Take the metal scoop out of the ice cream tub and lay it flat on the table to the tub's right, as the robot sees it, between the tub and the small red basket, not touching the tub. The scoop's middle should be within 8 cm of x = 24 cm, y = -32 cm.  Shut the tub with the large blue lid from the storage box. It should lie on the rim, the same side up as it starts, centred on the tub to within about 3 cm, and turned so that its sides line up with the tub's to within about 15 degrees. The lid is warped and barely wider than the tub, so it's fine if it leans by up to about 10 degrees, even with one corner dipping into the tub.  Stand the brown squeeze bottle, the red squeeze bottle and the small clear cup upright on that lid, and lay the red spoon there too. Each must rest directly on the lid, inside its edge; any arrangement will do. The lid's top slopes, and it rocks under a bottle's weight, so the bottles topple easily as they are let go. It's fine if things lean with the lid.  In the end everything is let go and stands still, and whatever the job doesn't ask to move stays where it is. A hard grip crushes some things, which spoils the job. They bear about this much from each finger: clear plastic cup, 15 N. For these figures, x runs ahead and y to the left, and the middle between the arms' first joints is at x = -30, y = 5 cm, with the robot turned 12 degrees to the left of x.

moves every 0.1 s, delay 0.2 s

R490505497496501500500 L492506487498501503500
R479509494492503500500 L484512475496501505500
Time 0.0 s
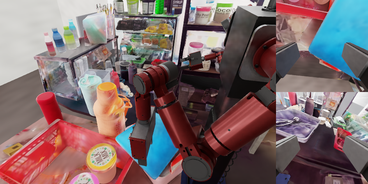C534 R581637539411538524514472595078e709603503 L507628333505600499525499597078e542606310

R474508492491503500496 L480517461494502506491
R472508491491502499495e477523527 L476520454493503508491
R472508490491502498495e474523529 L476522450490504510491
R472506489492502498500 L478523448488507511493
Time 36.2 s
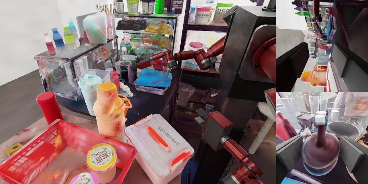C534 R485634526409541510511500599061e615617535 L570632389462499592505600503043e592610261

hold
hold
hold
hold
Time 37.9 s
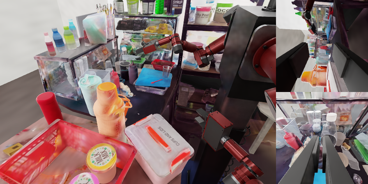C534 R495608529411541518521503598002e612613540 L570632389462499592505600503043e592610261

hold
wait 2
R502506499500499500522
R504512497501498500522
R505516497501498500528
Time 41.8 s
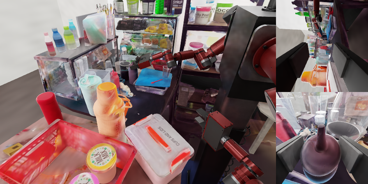C534 R484635526409541510511500599058e614616536 L570632389462499592505600503043e592610261

R500489500
R500478500
R499465500
R499457500
R503454501
R506454502
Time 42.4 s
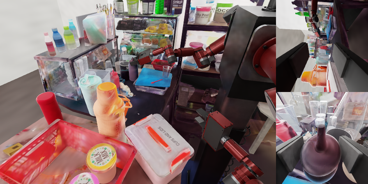C534 R485624526410542510511500599058e612614538 L570632389462499592505600503043e592610261

R523469508497506501490
R540484513495513502490
R548497514494514501490e525522489
R551502514493514500490e528522487
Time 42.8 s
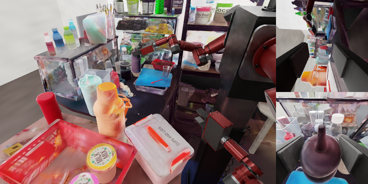C534 R492608529410541516518503598058e611612541 L570632389462499592505600503043e592610261

R549506512494512500490
R545506511495509500490
R543508512495509500490
R541508512496509500490
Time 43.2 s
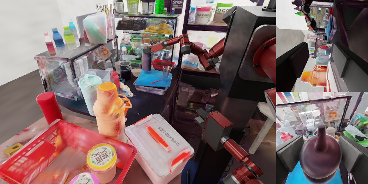C534 R513608535414542530537511592058e623620537 L570632389462499592505600503043e592610261

R531507508497507500490
R522506506498505500490e517508490
R511503503e509505492
R503502499
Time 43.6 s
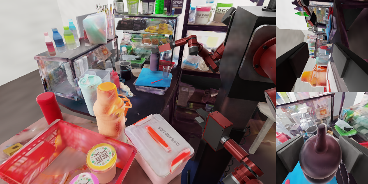C534 R528610540418543538548516586058e633624536 L570632389462499592505600503043e592610261

hold
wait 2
R499503500500500501506
R499507499501500502500
R500508499
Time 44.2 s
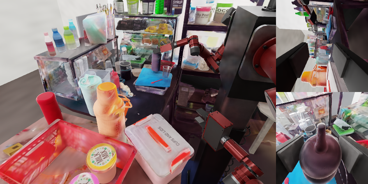C534 R530611541418543538549517586058e635625534 L570632389462499592505600503043e592610261

R501508499
R500506500500500501500
R500505500
R500505500501501501500e505503493
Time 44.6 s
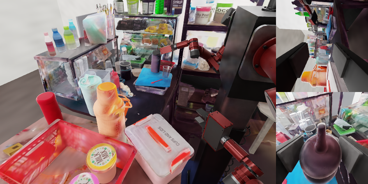C534 R530614540417541539549517586059e638626534 L570632389462499592505600503043e592610261

R500504499e505503493
R501505499
R500504500
R500503500
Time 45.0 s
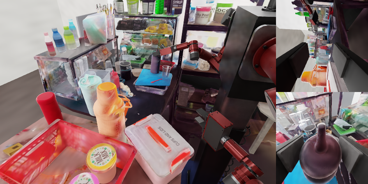C534 R530616540417540540549517586059e641626532 L570632389462499592505600503043e592610261

R500502500
R500502500500500500519
R500501500500500500519
R500500500500500500507
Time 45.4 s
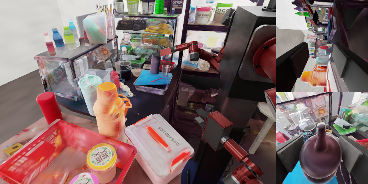C534 R530617540417540539549517585065e641627532 L570632389462499592505600503043e592610261

hold
hold
hold
hold
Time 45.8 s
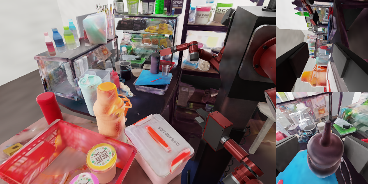C534 R530617540417539539549517586077e642627532 L570632389462499592505600503043e592610261

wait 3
R512492496
R523483492
R524478483500498500500
R523476477501497500500
R495485465502491499500e485502479
R467496454503486498500e474500479
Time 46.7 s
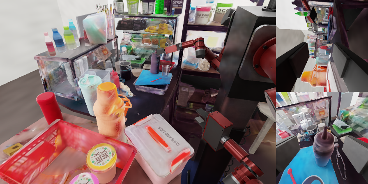C534 R539609535417540539548516586077e642627529 L570632389462499592505600503043e592610261

R457501456503486499500
R453503459503486499500
R450508466503488498500
R446510470504489499500e468490494
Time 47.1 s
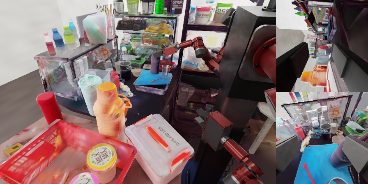C534 R526608517412540524531511595077e632626523 L570632389462499592505600503043e592610261

R445512475504489499500e469489495
R445516478503489498500
R445515480503490499500
R444515480503491499500
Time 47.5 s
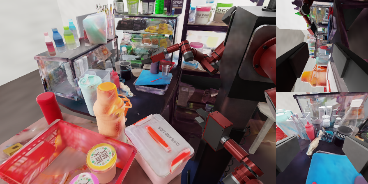C534 R506613504410541511515507599077e620622522 L570632389462499592505600503043e592610261

R444517481503490498500
R445514480503490499500
R457510485503493499500
R468506489502495499500
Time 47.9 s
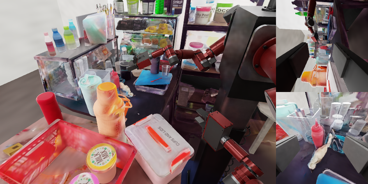C534 R478622493410543496497502600077e603612520 L570632389462499592505600503043e592610261

R484502495
R497499499
hold
hold
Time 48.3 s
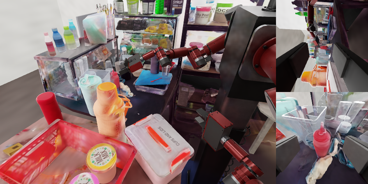C534 R467624489411544491491500600077e594604516 L570632389462499592505600503043e592610261

R492504499
R484508499
R482508499500500500494
R482508498501500501494
R483507498501500500495
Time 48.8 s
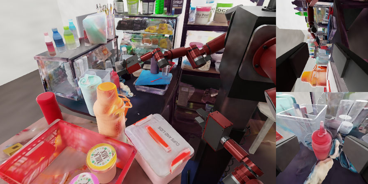C534 R463627489411544491490500600076e592601514 L570632389462499592505600503043e592610261

R485506498
R489503498
R493502498
R496501499
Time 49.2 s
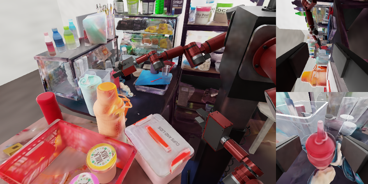C534 R457630489411544491490500600070e587595507 L570632389462499592505600503043e592610261

R498500499
R499500499500500500490
R499499499500500500490
R500500500500500501481
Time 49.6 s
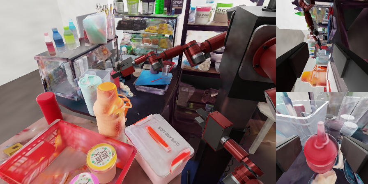C534 R455631488411544491490499600067e585591502 L570632389462499592505600503043e592610261

R500500500500500501481
R500501501500500499481
R500500500500500500490
R500500499500500501490
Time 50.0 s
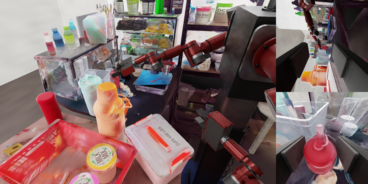C534 R454631488410544491490500600052e585591502 L570632389462499592505600503043e592610261

R500501500500500500490
hold
hold
hold
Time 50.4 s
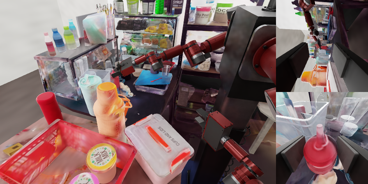C534 R454631488410544491490500600052e585591502 L570632389462499592505600503043e592610261

hold
R500487500
R500473500
R500460500
R499451501
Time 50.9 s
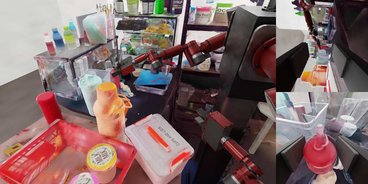C534 R455628488411545492490499600052e585591504 L570632389462499592505600503043e592610261

R500448502
R502448502
R522464511500504499490
R540480520499509497490
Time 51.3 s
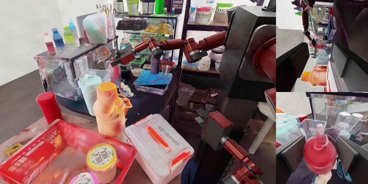C534 R455608488411545491490500600052e584590512 L570632389462499592505600503043e592610261

R548495524498510496490
R552503525499510495490
R549509523499509495490e523530502
R545510521499508496490e523528498
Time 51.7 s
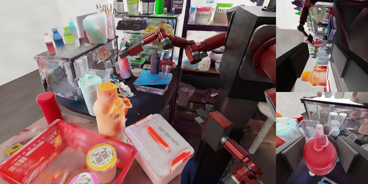C534 R473601497413550502503500600052e589597519 L570632389462499592505600503043e592610261

R544513518498507497490
R542515519499507497490
R533513516499506498490
R524509511499504499490
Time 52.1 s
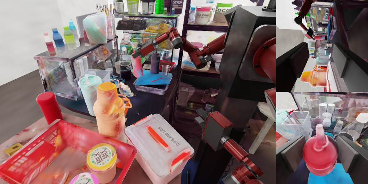C534 R493605507418555512515500599052e599608521 L570632389462499592505600503043e592610261

R512504506
R502501502
hold
hold
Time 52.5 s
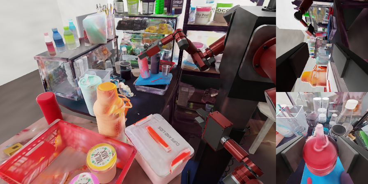C534 R502608511419557515519501598052e604613522 L570632389462499592505600503043e592610261

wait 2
R500503500500500501506
R501508499
R502509499
R501508500500501501500
R501506500
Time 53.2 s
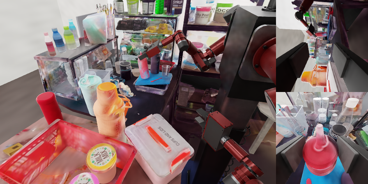C534 R502610511419556515519501598052e606614523 L570632389462499592505600503043e592610261

R502505500
R500503500
R500502500
R500501500500500500526
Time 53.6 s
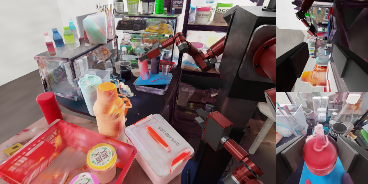C534 R502613511418556516520501598052e608616522 L570632389462499592505600503043e592610261

R500500500500500500526
R500500500500500500512
hold
hold
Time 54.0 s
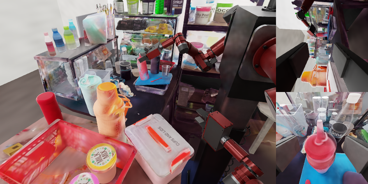C534 R502613511418555516520501598078e608616522 L570632389462499592505600503043e592610261

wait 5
R510493498
R520487496
R525481494
R528477493
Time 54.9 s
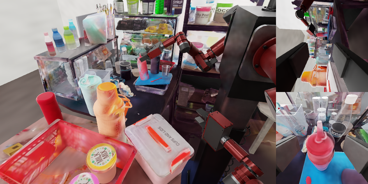C534 R505611510419556516520501598078e608616522 L570632389462499592505600503043e592610261

R528471492
R528467492
R522472493
R516478495
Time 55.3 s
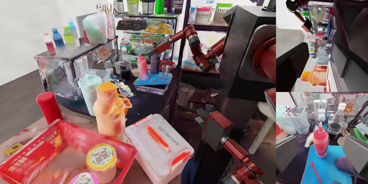C534 R518600508419556516520501598078e607616520 L570632389462499592505600503043e592610261

R508488497e495497490
R501496498e500501492
hold
hold
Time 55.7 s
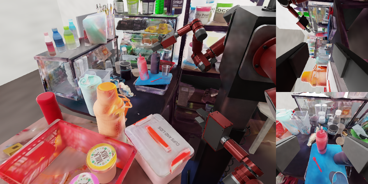C534 R524593507418555516520501598078e604614517 L570632389462499592505600503043e592610261

hold
hold
hold
hold
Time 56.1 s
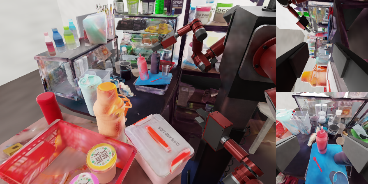C534 R524593506418555516520501598078e604614516 L570632389462499592505600503043e592610261

hold
hold
hold
hold
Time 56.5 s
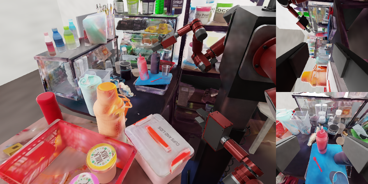C534 R524593506418555516520501598078e604614516 L570632389462499592505600503043e592610261

hold
hold
hold
hold
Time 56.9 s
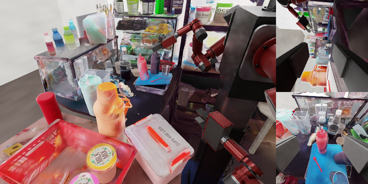C534 R524593506418555516520501598078e604614516 L570632389462499592505600503043e592610261

done
